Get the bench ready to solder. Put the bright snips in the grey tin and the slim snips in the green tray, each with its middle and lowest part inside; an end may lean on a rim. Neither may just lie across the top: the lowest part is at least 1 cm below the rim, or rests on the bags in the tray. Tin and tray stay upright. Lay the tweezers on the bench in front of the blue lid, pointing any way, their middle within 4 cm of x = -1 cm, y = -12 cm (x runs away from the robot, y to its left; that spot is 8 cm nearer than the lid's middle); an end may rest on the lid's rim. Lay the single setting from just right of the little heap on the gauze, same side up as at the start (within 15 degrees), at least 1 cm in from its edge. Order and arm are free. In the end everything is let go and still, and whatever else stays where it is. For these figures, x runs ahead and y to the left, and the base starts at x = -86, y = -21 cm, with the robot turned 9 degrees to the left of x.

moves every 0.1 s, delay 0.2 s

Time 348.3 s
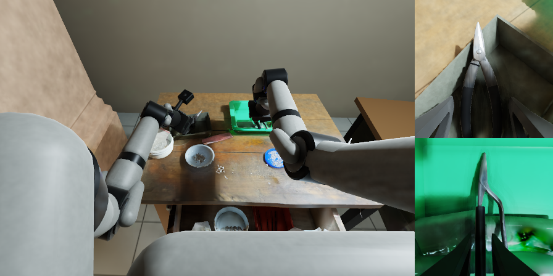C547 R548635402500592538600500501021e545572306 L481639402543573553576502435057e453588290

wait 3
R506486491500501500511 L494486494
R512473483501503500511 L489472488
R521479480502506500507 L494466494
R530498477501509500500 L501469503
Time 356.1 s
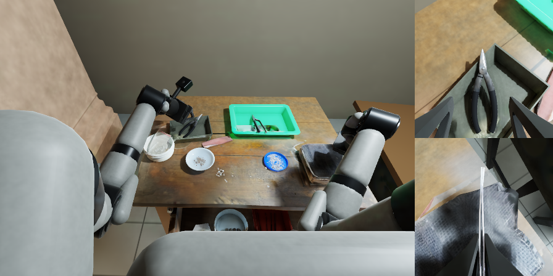C547 R614628362529585543583500444006e558601278 L481626402543573553576502435057e450586290

R481507486498481499500e546508462 Le500500500
R479503489499480499500e545505467 L500498501e499503500
R481502490499479498500e542501471
R479505491499479499500
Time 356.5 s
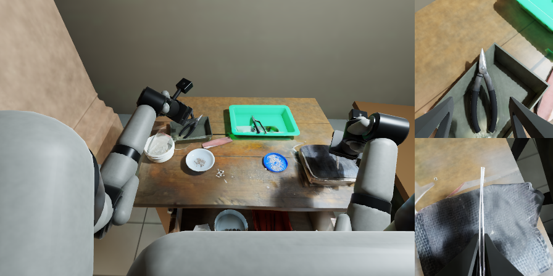C547 R604629359514585550596500472006e574603266 L481627402543573553576502435057e450586290

R477507491499479500500
R477505492500479499500
R477505491499479499500
R477506490499479500500
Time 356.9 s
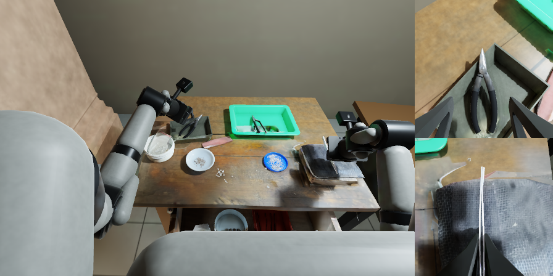C547 R595630356500585552600500501006e588600257 L481627402543573553576502435057e450586290

R477505491499479500500
R476505491499479499500
R475506491499479499500e534472492
R476506490499479500500e533469494
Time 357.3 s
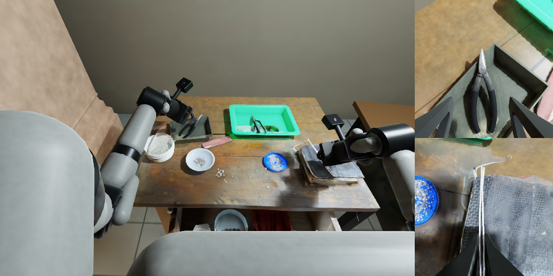C547 R586631354485585550596500530006e600592252 L481627402543573553576502435057e450586290

R479506489499480499500
R478505489499480499500
R475506489499479500500
R478505490499479500500
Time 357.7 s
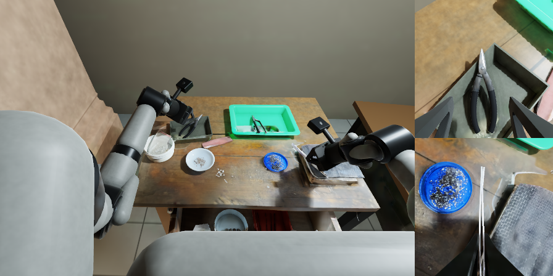C547 R578632352473585545585500552006e609582251 L481627402543573553576502435057e450586290

R479503492500480499500
R478502493501480499500
R477503492500479500500e510476512
R478503492500479500500e508478514
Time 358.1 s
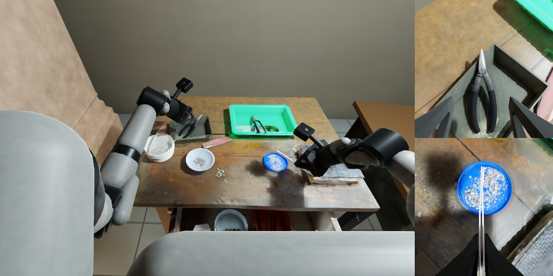C547 R566634348460585533564500577006e615572254 L481627402543573553576502435057e450586290

R483502494500480498500
R483502495500481499500
R480504494500481500500
R486510496500486500500
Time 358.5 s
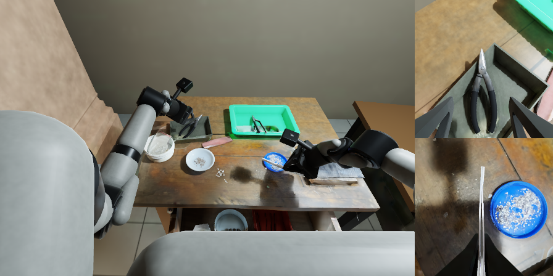C547 R559635345453586522542500591006e616568258 L481627402543573553576502435057e450586290

R487513497500491501500
R493511498500496501500
R496510498
R499512499e498503503
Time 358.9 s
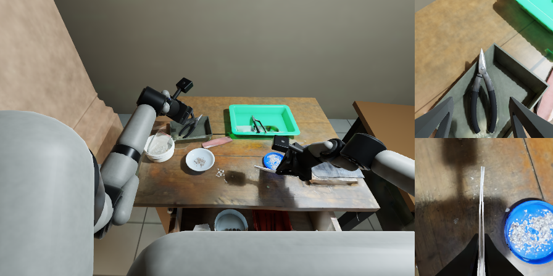C547 R555639344451586515529499596006e615569260 L481627402543573553576502435057e450586290

R499514497e498503503
R498511498
R499505502
R498507500
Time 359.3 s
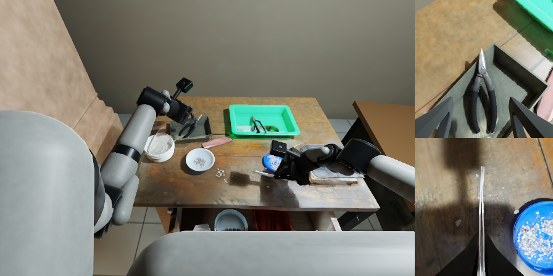C547 R555643343450586515528500596006e614570260 L481627402543573553576502435057e450586290

R498509499
R498510498
R498508498
R499505498499500500514
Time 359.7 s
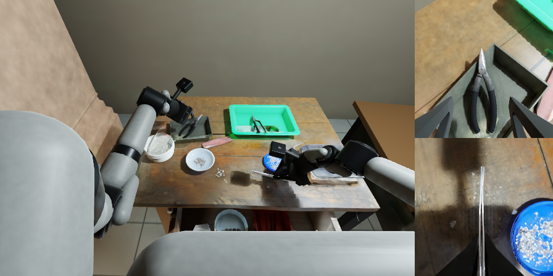C547 R555645344450586515528500596006e613571260 L481627402543573553576502435057e450586290

R498503498499500500513
R499503498499500500509
R499502498
R499502498
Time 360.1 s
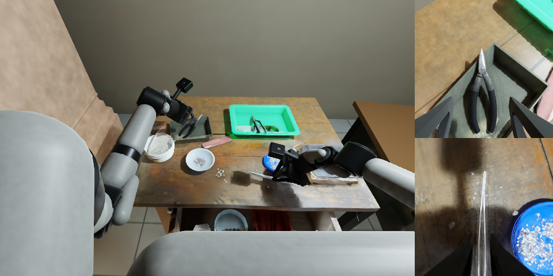C547 R554646344450585515528500596018e613572260 L481627402543573553576502435057e450586290

R499503498
R499502499
hold
hold
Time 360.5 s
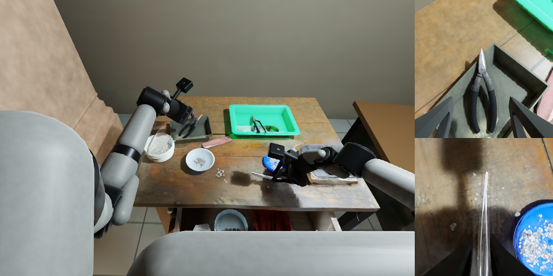C547 R554646343450585514528500596018e613571260 L481627402543573553576502435057e450586290

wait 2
R503490499500500498505
R506478497500500497505
R488480500499498492500
R475492506498497486500
R469496505498497492500
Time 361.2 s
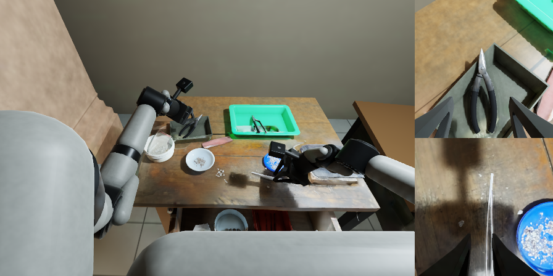C547 R554642343460591512528499596022e612570264 L481627402543573553576502435057e450586290

R468494508499497493500
R472496510499498487500
R468497507498498490500
R466494509499497491500
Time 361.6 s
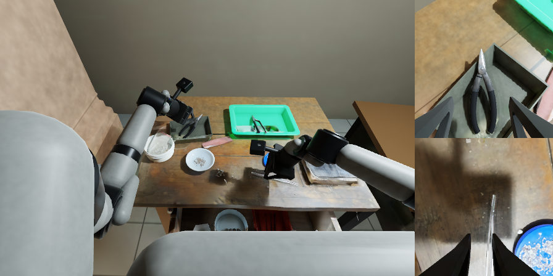C547 R541642343473596506524500597022e604571275 L481627402543573553576502435057e450586290

R473496511499498489500
R470498507498498491500
R479496506500498496500
R485496506500499496500
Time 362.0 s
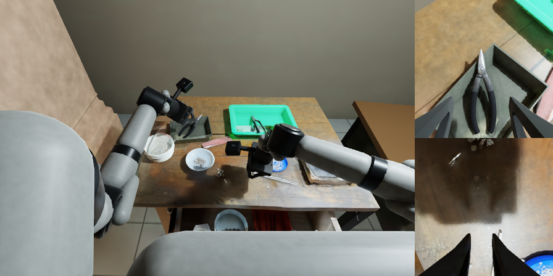C547 R532642345486599503522500597022e595571285 L481627402543573553576502435057e450586290

R489500503499500494500
R485501502499499495500
R485498503499498497500
R490499503499499497500
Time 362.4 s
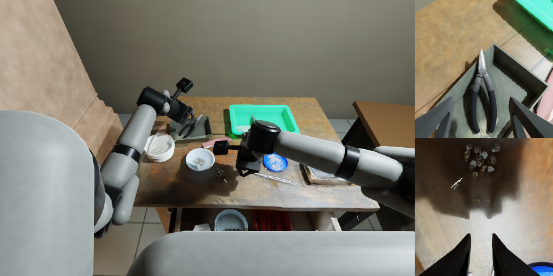C547 R526642346493600502521499598022e588570292 L481627402543573553576502435057e450586290

R492500501499500497500
R491500501500500497500
R491500501500499497500
R491500501499499498500
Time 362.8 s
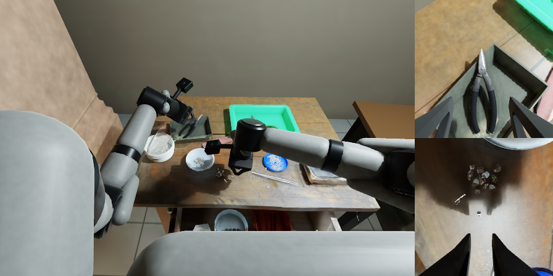C547 R523642347498600501521499598022e583568296 L481627402543573553576502435057e450586290

R495500501
R498500501
hold
R500502499
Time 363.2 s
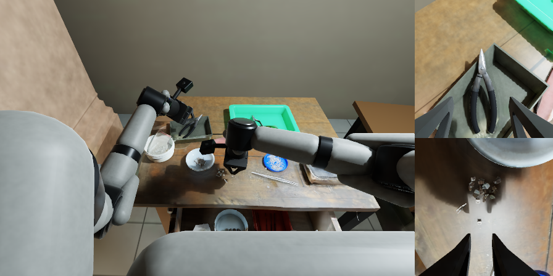C547 R521641347500600501520499598022e580568298 L481627402543573553576502435057e450586290

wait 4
R500508499
R499513498
R499514497
R498511499
R498509501
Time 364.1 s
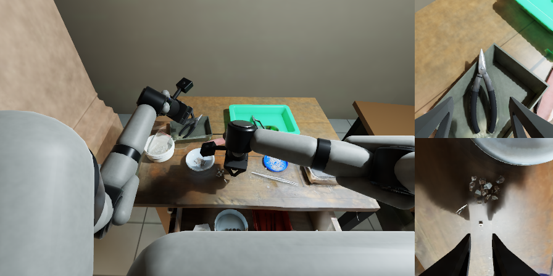C547 R522645346500600499521501598022e579569297 L481627402543573553576502435057e450586290

R498508501
R499507501
R499506502
R499506503
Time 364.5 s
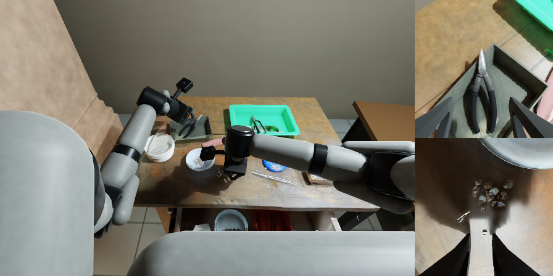C547 R521648345501600499520501598022e579571296 L481627402543573553576502435057e450586290

R499506503
R499503503
R499503502
R499503502
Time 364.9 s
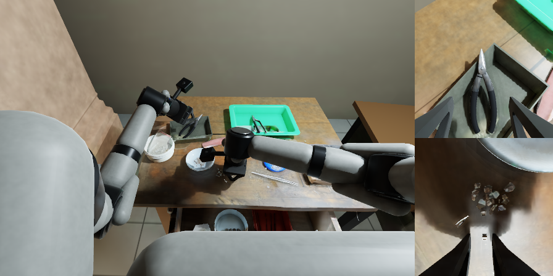C547 R521649346500600499520501598022e578572296 L481627402543573553576502435057e450586290

R499503502
R500503502
R500503501
R500503501
R500503501
R500503502
R500503502
R500503502
R500503502
R500503502
R500502501
R500500501
R500500501501500500495
R499500502501500500495
R499501502501500500492
R499501502501500501492
R499500502501500501494
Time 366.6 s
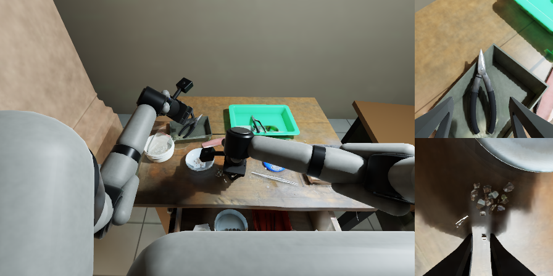C547 R521649346500600500520500598013e578572296 L481627402543573553576502435057e450586290

R500501501500500500495
R500501501500500500495
R500500501500500500495
hold
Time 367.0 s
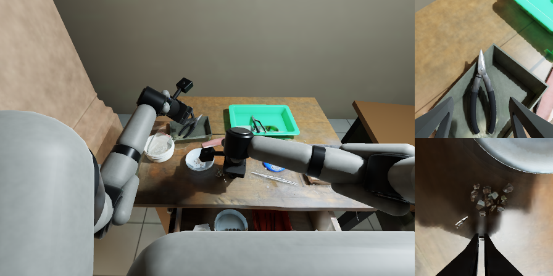C547 R521649346500600500520500598004e578572296 L481627402543573553576502435057e450586290

hold
hold
R500501500500500500506
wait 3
R508491502
R516480503
R527479507501506500500
R534485509500512500500
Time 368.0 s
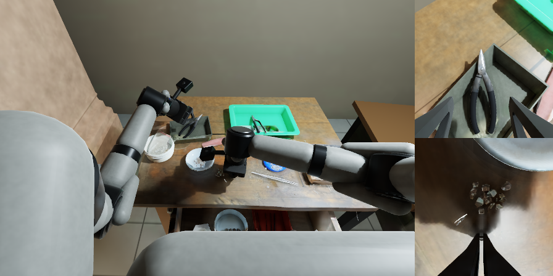C547 R524644347500600501521499598004e581570296 L481627402543573553576502435057e450586290

R528494505499510500500
R526497502499510500500
R529497502499512501500
R529496504499512501500
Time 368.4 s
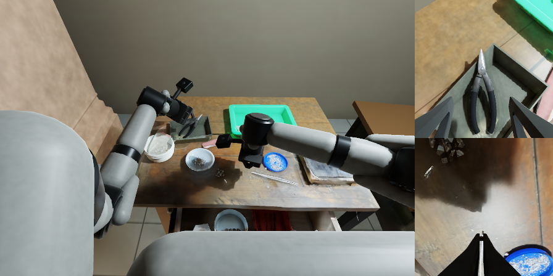C547 R535640350501600501534499594004e587567294 L481627402543573553576502435057e450586290

R534498504499513499500
R533498504499513500500
R530497505499512501500
R532496505499512500500
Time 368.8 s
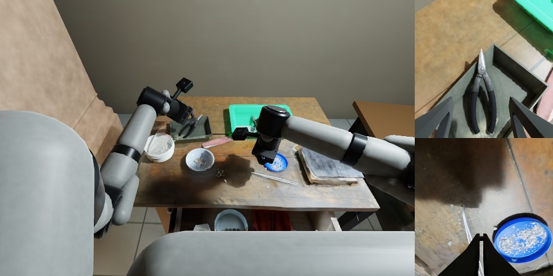C547 R548638354500600501550499586004e591567292 L481627402543573553576502435057e450586290

R532497504499513500500
R532497504499513500500
R532498503499513500500
R533499503498514501500
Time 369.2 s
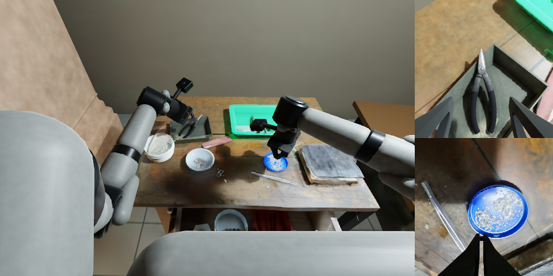C547 R561635357501600502565498576004e595566290 L481627402543573553576502435057e450586290

R532499504498513501500e507494498
R533498504499513500500e506493499
R534495507500513499500
R534493509501512499500
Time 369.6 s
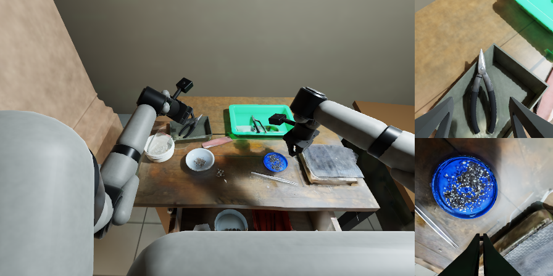C547 R573634358499600499577501563004e598565289 L481627402543573553576502435057e450586290

R532495506499512500500
R532496506499514500500
R531495507500513500500
R524497507500511501500
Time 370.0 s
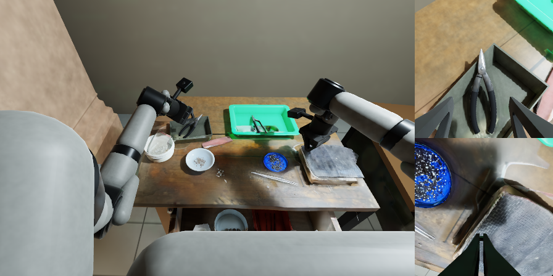C547 R590631363502600500589499545004e599563289 L481627402543573553576502435057e450586290

R518501505500509501500
R511503503500506501500
R504507502
R501512501
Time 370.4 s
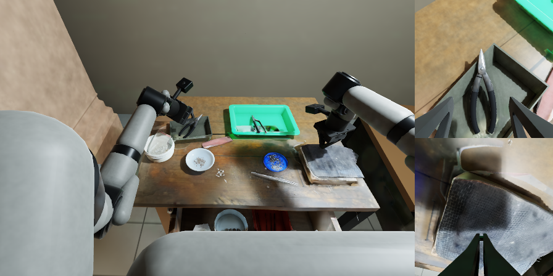C547 R597630364501600500594499535004e598562290 L481627402543573553576502435057e450586290

R500513500
R500511499e499501501
R500508500e499499502
R499507501
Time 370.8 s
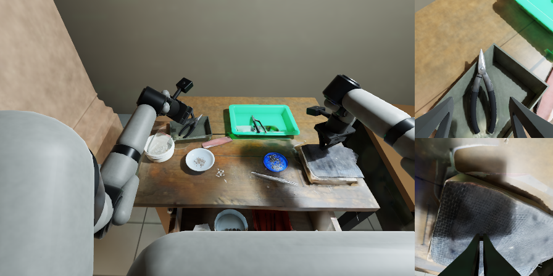C547 R597634364500600499594500534004e598563290 L481627402543573553576502435057e450586290

R499505501
R498507500
R498508500
R498508500
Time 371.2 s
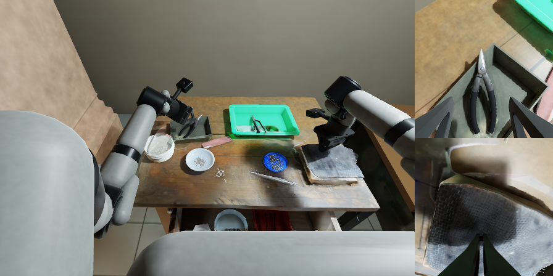C547 R598636364501600500594500534004e597564291 L481627402543573553576502435057e450586290

R500505500
hold
hold
hold
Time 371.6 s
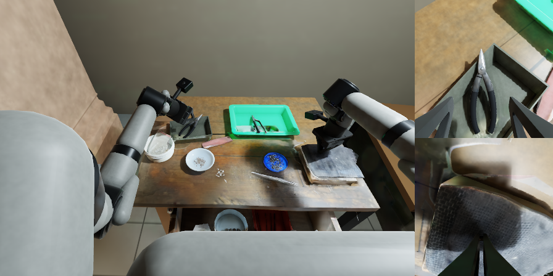C547 R597637364500600499594500535004e597564291 L481627402543573553576502435057e450586290

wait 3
R500501500500500500514
R500501500500500500511
R500501500500500500506
hold
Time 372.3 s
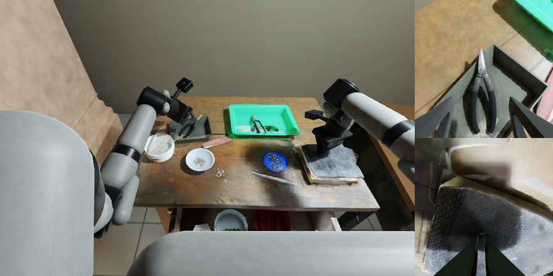C547 R597637364500600499594500535014e597564291 L481627402543573553576502435057e450586290

hold
hold
R500490499500500500521
R501479498500500500521
R504466488500500500512
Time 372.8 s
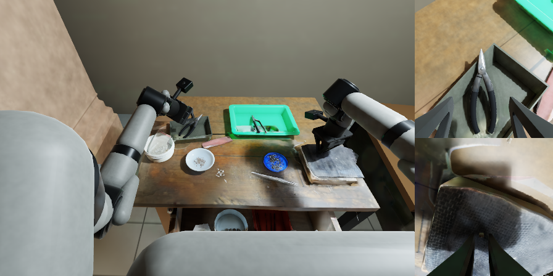C547 R597637364500600500594500535023e598563290 L481627402543573553576502435057e450586290

R510459478
R511475483
R511491493
R502502496
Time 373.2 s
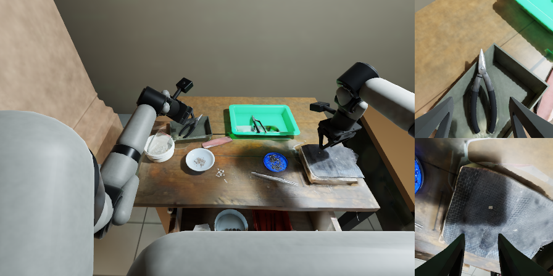C547 R599623360500600501594500535034e604556287 L481627402543573553576502435057e450586290

R499504496
R499504496
R500503497
R500502498
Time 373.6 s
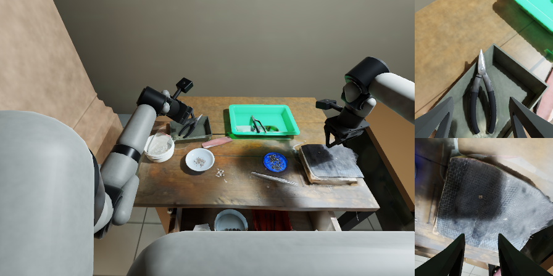C547 R599623359500600500594499535034e605554286 L481627402543573553576502435057e450586290

R500502499
hold
hold
hold
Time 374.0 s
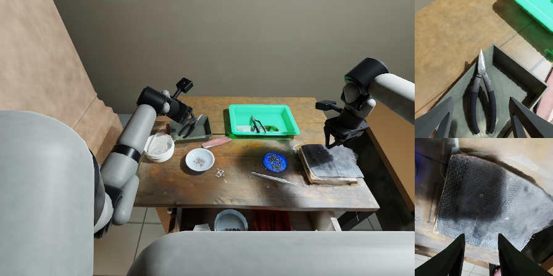C547 R600624359500600500594500535034e605554286 L481627402543573553576502435057e450586290

hold
hold
hold
hold
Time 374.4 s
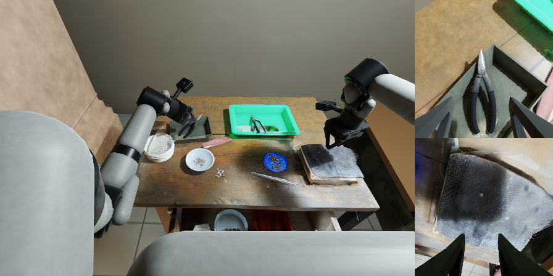C547 R599624359500600500594500535034e605554286 L481627402543573553576502435057e450586290

hold
hold
hold
hold
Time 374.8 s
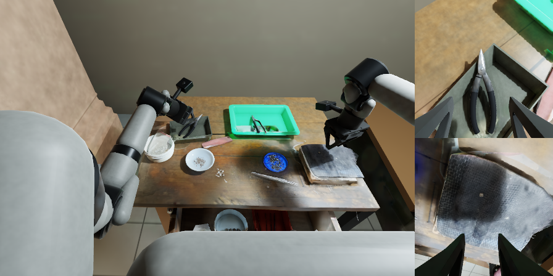C547 R599624359500600500594500535034e605554286 L481627402543573553576502435057e450586290

hold
hold
hold
hold
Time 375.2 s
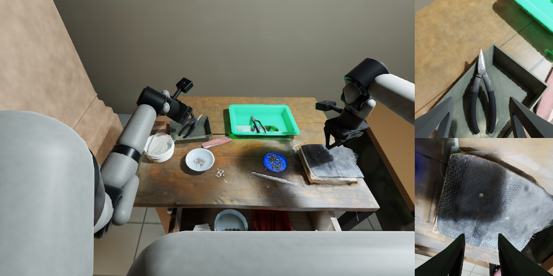C547 R599624359500600500594500535034e605554286 L481627402543573553576502435057e450586290

done
